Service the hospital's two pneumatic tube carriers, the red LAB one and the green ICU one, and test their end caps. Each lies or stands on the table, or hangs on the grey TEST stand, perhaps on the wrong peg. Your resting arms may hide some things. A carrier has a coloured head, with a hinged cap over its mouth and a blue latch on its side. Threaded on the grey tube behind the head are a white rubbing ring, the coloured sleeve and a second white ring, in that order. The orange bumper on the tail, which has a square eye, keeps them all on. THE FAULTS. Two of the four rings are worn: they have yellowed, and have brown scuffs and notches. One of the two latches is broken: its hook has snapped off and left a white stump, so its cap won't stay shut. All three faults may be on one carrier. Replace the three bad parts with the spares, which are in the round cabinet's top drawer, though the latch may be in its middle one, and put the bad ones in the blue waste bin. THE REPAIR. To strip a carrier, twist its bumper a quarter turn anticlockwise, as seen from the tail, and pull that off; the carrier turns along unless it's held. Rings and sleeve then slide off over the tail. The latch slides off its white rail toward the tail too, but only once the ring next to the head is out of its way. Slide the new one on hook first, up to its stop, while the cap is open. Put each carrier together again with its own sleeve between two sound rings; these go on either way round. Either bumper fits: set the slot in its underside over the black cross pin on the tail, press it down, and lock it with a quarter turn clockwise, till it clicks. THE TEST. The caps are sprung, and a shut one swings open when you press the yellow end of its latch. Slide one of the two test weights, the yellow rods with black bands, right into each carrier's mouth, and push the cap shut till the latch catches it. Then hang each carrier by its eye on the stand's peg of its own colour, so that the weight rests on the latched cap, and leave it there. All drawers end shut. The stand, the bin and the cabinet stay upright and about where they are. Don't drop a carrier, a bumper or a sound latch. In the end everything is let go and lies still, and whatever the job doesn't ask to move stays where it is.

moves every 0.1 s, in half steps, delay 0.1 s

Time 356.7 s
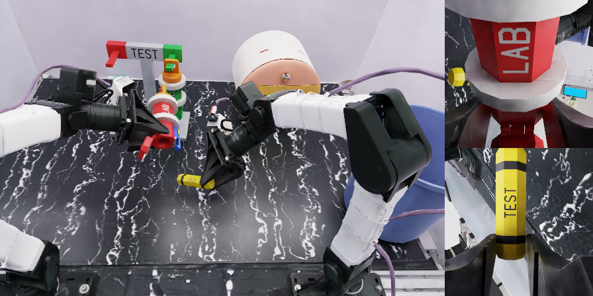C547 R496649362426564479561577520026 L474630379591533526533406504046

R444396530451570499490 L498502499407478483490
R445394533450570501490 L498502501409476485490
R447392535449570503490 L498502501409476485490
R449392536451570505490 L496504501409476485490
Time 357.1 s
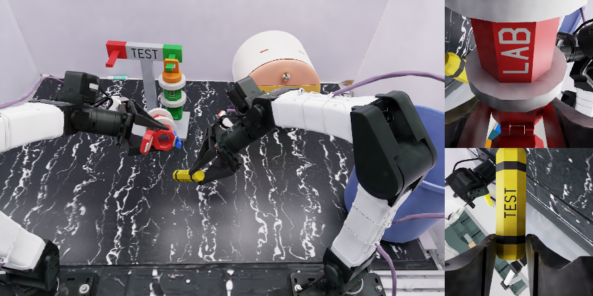C547 R490641362424563481566572476026 L473633380589539523524416548046

R450392538453570506490 L494506498409474485490
R454396539459562507490 L492506498416476487490
R458402538464556509490 L493502496425478488490
R465412538475546510490 L495500495439484489490
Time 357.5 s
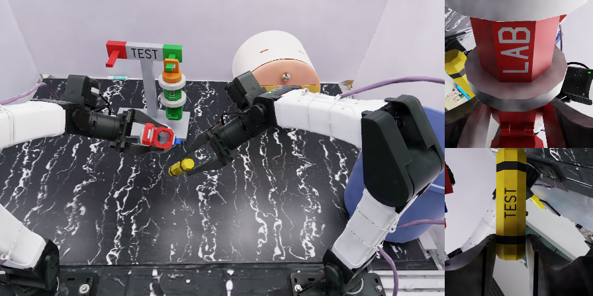C547 R486635363422561484556556439026 L472635381588544520512440579046

R469416537485538510490 L496498493451488491490
R475422532501528511490 L498494493467494491490
R479426532511518511490 L500492492477498492490
R482430528519512514490 L502490492486502492490
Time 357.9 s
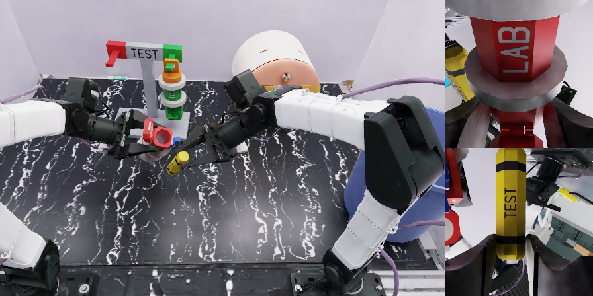C547 R484633365422561485548544424026 L471636382587546518506454589046

R484432527521508514490 L502488492492504492490
R484434527523508513490 L502488492494504492490
R485436525523508513490 L503488490494504492490
R485440523523506513490 L503488490496504493490
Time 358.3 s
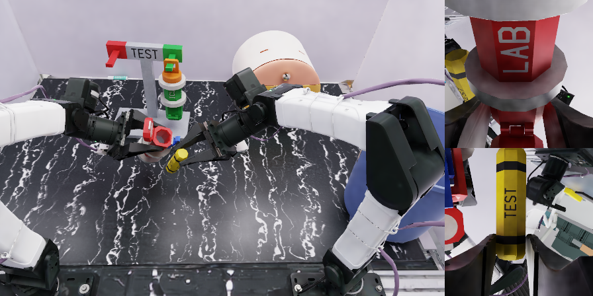C547 R483630366421560489546546424026 L471636382587547518505456590046

R489458516518504509490 L503488490496506493490
R493484509509502505490 L502490492498506493490
R496502505 L502492492499504496490
R499506504 L502500492
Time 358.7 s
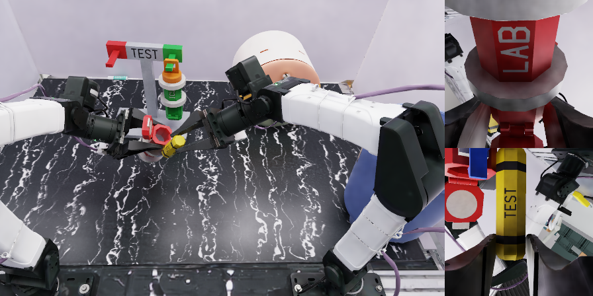C547 R482624368418557494542554427026 L471634382588545516505458591046

R499506504 L502502492
R499506504 L502502492
R499506504 L502502494
R499506504 L502504494
